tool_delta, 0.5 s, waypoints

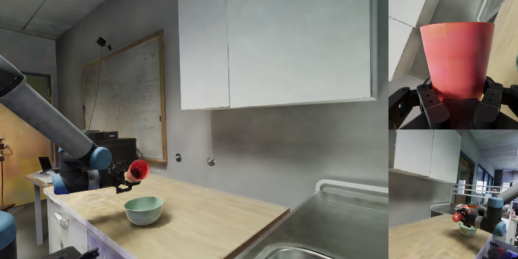R -257 221 955, 83 2 56, 22 91 -36, 63. Camera 386, 0 4 100, 100 2 0

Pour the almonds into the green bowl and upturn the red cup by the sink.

R498527501500500547460
